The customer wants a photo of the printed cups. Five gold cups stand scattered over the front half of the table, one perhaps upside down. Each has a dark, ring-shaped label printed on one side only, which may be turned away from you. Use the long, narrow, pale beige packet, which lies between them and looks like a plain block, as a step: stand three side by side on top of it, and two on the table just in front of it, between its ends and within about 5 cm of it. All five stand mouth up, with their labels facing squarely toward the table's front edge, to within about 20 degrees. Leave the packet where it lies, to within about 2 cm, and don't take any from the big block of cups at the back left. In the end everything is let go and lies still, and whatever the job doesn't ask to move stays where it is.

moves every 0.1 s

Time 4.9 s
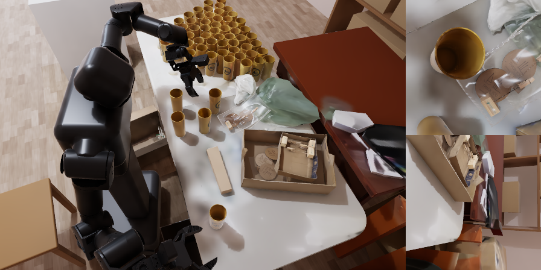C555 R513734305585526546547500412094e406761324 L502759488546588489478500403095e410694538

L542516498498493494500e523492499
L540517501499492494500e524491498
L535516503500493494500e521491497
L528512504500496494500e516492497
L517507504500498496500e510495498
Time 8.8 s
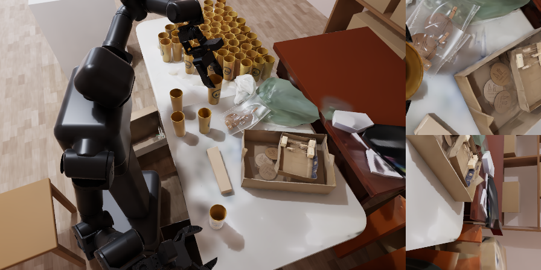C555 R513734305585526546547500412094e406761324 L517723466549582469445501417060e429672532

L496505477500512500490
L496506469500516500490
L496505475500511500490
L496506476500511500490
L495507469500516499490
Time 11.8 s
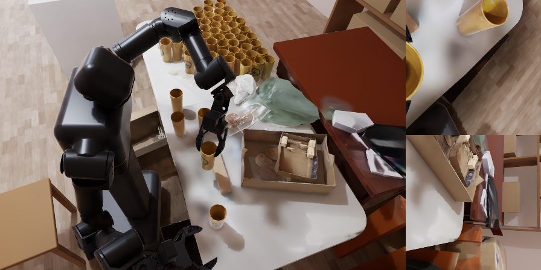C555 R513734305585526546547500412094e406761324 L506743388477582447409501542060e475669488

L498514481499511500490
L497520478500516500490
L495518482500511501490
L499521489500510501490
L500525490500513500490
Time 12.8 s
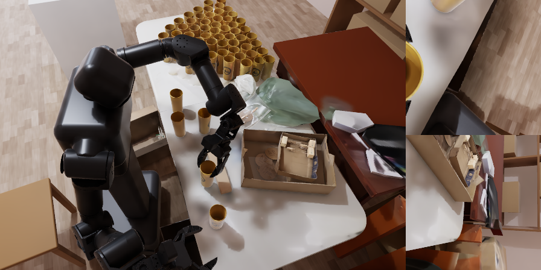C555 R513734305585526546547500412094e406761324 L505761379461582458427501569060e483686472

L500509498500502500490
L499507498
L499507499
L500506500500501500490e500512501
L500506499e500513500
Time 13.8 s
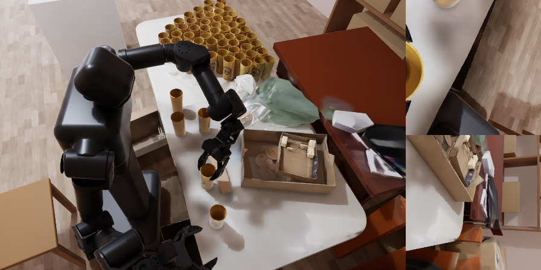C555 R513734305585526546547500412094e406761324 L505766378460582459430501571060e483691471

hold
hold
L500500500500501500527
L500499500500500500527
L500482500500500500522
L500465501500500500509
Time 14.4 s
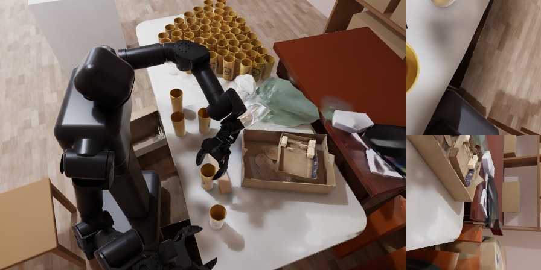C555 R513734305585526546547500412094e406761324 L504762378459582460430500572085e483690471

L503472500
L502490501
hold
hold
L499500505500501500500e500500504
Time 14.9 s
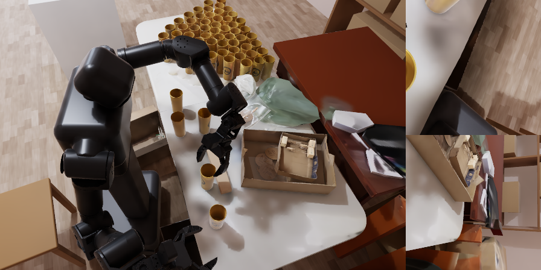C555 R513734305585526546547500412094e406761324 L505757378459582459430501572086e482687473

L494498518499506500500e498500513
L487497534499512499500e496499525
L481497550499517497500e493499535
L474496562500522496500e489498543
L470497573500525496500e485498547
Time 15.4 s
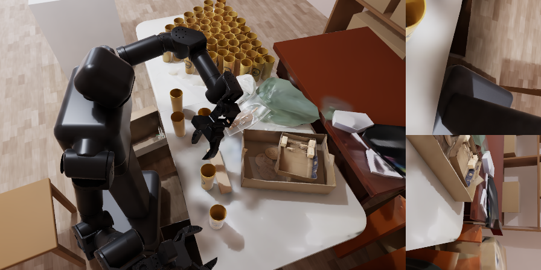C555 R513734305585526546547500412094e406761324 L495756402452583472455504589086e478686488

L467498579501526496500e480499549
L466500582502526495500e476500549
L467500578502526494500e474500545
L471501571502524494500e474500539
L477502560502520494500e476501532
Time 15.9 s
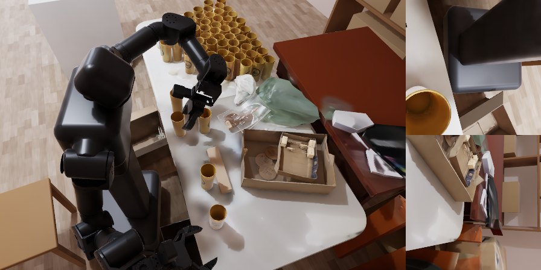C555 R513734305585526546547500412094e406761324 L478756441454589498500503600086e467687509

L483502545502515495500e480501524
L489500527501509498500e488501514
L495500510500504499500e495500505
L499500502
hold
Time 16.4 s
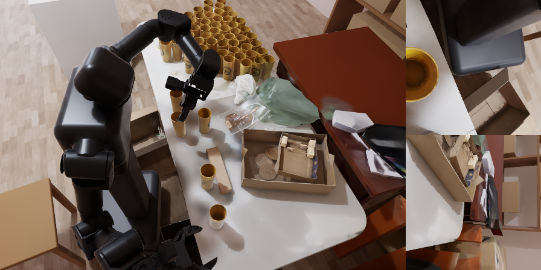C555 R513734305585526546547500412094e406761324 L474756450457590504511501599086e462687515

hold
hold
L496511502e499505502
L486531505e496513505
L481536505e495516506
L488519503e498509503
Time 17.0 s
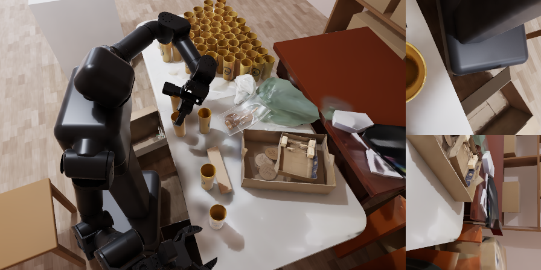C555 R513734305585526546547500412094e406761324 L470766452458591504512501599086e460691517

L497504500
hold
hold
hold
L500500500500500500462
L500500500500500500462
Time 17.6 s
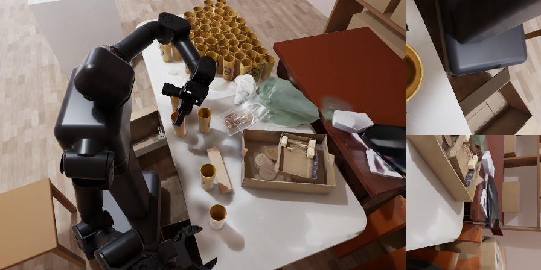C555 R513734305585526546547500412094e406761324 L470767452458590504512501599072e460691517

L500500500500500500468
L500500500500500500485
L500500500500500500488
L500500500500500500488
L500500500500500500488
L500484500
L500468500
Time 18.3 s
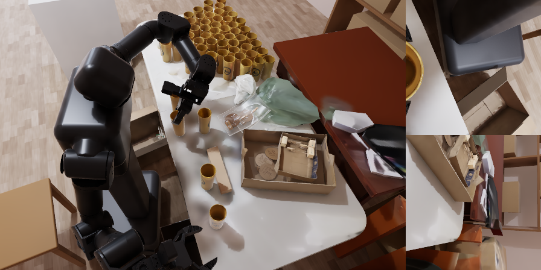C555 R513734305585526546547500412094e406761324 L469763452457590504512501599061e460690517

L502477500
L502493500e500491499
Le501495499
hold
hold
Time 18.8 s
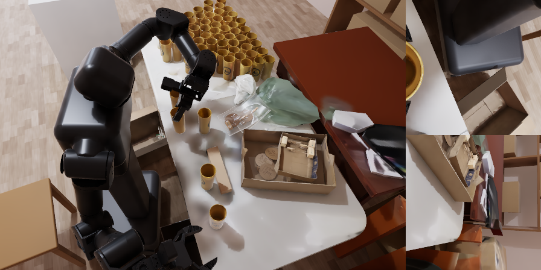C555 R513734305585526546547500412094e406761324 L470759452457590504511501599061e459686517

hold
L509499489500492500490
L518498479500485500490
L522497475500482500490
L523497475500482500490
L523497475500482500490e508490490
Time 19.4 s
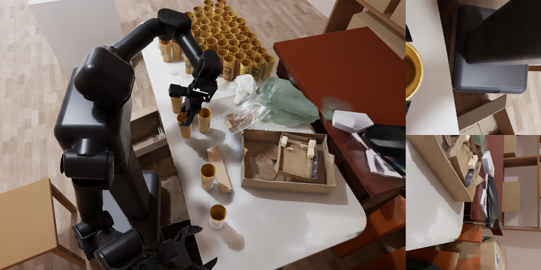C555 R513734305585526546547500412094e406761324 L479758441457590492484501599061e462685514

L523497474500482500490e508490490
L522498476501482499490
L522498476501482500490
L522497475500482500490
L523497474500482499490
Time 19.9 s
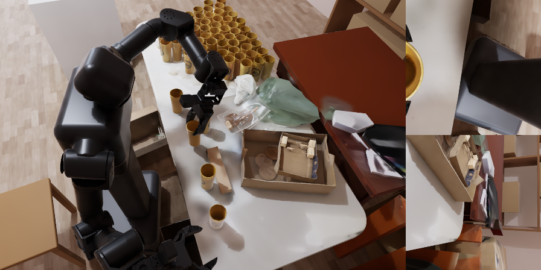C555 R513734305585526546547500412094e406761324 L490757428462590479452501588061e467682509

L522497475500482499490
L523497475500482500490
L523497475500482500490
L523497475500482499490
L522496475500482500490
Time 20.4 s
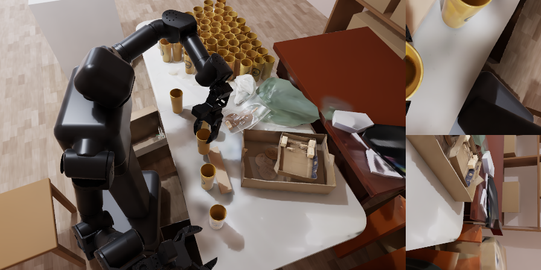C555 R513734305585526546547500412094e406761324 L502756415471590467426501567061e471680502

L522496475500482500490
L523497475500483499490
L522498475501483500490
L521499476500483500490
L519499479500485500490
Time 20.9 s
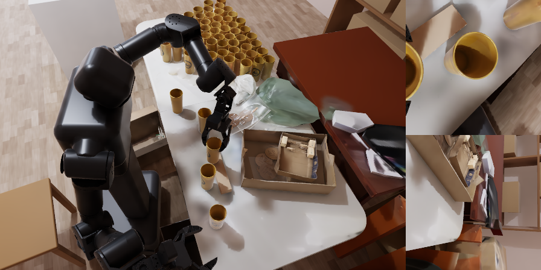C555 R513734305585526546547500412094e406761324 L513755403483590460408500540061e475679494

L514500485500489500490
L510503488500494499490
L508506491500496500490
L507507492500497500490
L507506493500497500490
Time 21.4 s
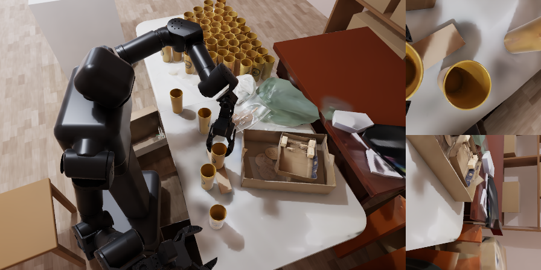C555 R513734305585526546547500412094e406761324 L518757398487590459405501531061e478680488

L505504495
L504503496
L503503496500499500490
L503503496
L503503496500498500490
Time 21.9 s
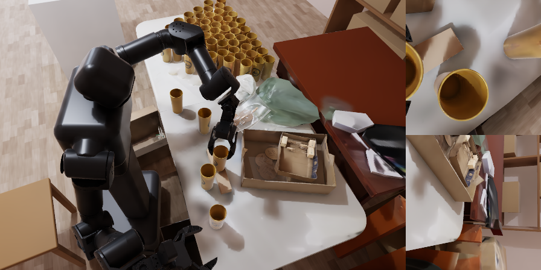C555 R513734305585526546547500412094e406761324 L520758396488590459404501529061e479681486

L504503497
L502501498
hold
hold
hold
hold
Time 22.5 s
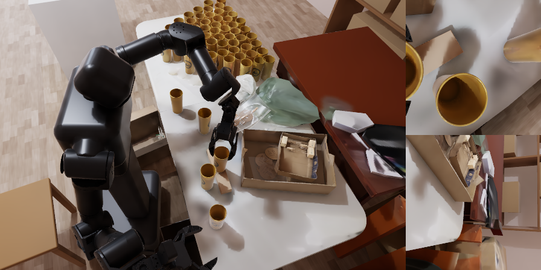C555 R513734305585526546547500412094e406761324 L521759395488590459404500528061e479681485

L500500500500500500526
L500500500500500500526
L500482500500500500521
L500465500500500500509
L502473499
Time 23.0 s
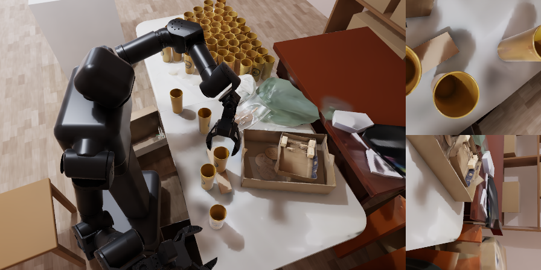C555 R513734305585526546547500412094e406761324 L521751394488590458404500528086e479678485

L502491501
L500501502
L500501502
L500501502
L500501502
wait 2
L499502509502498499500e498496504
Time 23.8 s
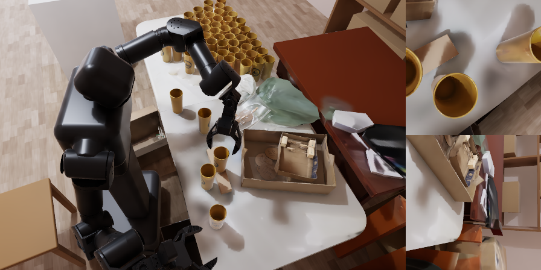C555 R513734305585526546547500412094e406761324 L521750395489590459404501528086e478676486

L499505531507495498500e492485512
L497507560514492496500e484472522
L493508585518488495500e476464531
L484507599520486496500e468461536
L475505602520485497500e463464535
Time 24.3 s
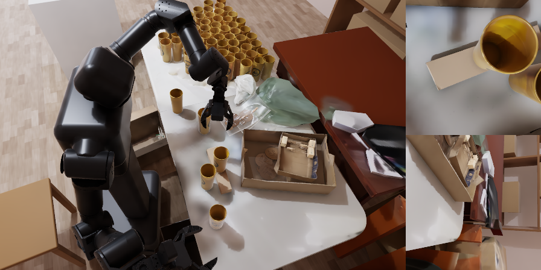C555 R513734305585526546547500412094e406761324 L515755433499599484400500508086e468663498

L468503591517486498500e463471532
L468501571512489499500e467479526
L478500544507494500500e478488516
L491499517503498500500e491495506
L499500503
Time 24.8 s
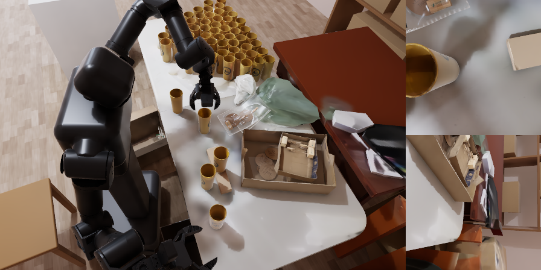C555 R513734305585526546547500412094e406761324 L504755457500600499400500494086e456655508

hold
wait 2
L502512500e505506499
L502534500e513517498
L498541500e515521498
L496524500e509513499
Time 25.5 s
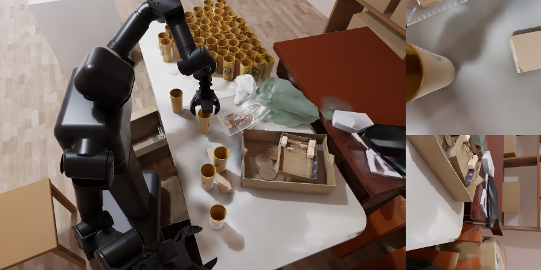C555 R513734305585526546547500412094e406761324 L504766458501600499400501494086e460660508

L499507499
hold
hold
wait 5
L500500500500500500462
L500500500500500500462
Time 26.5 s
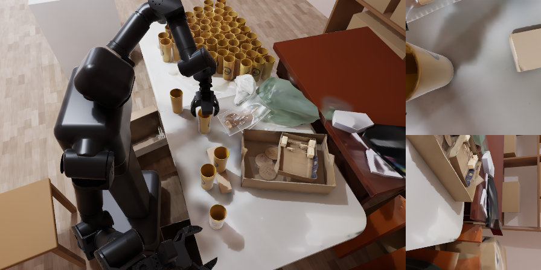C555 R513734305585526546547500412094e406761324 L504767457501600499400501494072e460661507

L500500500500500500468
L500500500500500500485
L500500500500500500487
L500500500500500500487
L500500500500500500487
L499484500
L499469501
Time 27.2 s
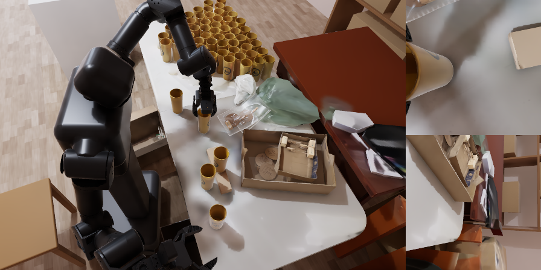C555 R513734305585526546547500412094e406761324 L503764457500600499400500495062e459660508

L502476501
L502492501
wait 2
L499500502
L499500502
hold
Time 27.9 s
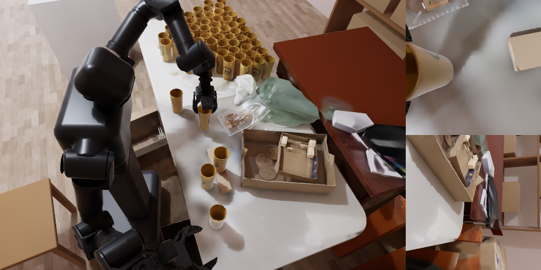C555 R513734305585526546547500412094e406761324 L504759457501600499400501494062e457657508

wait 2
L500491497500507500490
L499483494500514500490
L500486490500517499490
L499494488500518500490
L497498487500519501490
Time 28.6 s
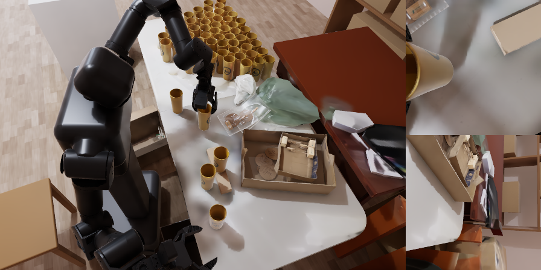C555 R513734305585526546547500412094e406761324 L504754453501600499402501521062e455654507

L498498487500519500490
L498499487500519500490
L498500487500519500490
L499500487500519500490
L499500487500519500490
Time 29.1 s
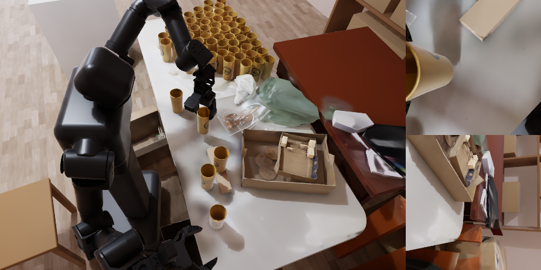C555 R513734305585526546547500412094e406761324 L503754447501600499416501554062e456653506

L498501487500519500490
L498501487500519500490
L499501487500519501490
L499501487500519501490
L499501486500519500490
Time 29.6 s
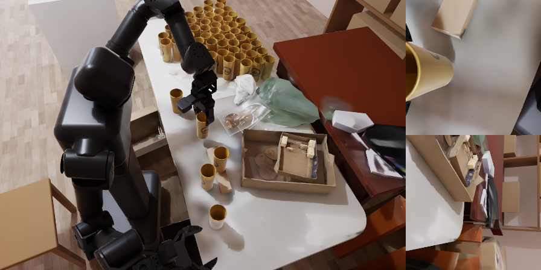C555 R513734305585526546547500412094e406761324 L502754440500600499440501580062e459653503

L499500485500519500490
L499500485500519500490
L499501486500519500490
L499501486500519500490
L499501486500519500490
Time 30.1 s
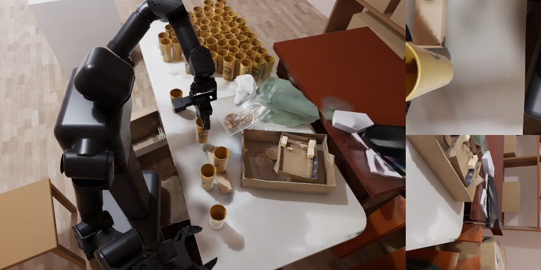C555 R513734305585526546547500412094e406761324 L502754434500600499471501596062e463655498

L499501485500519500490
L499501485500519500490
L499500485500519500490
L499500485500519501490
L500501485499519501490
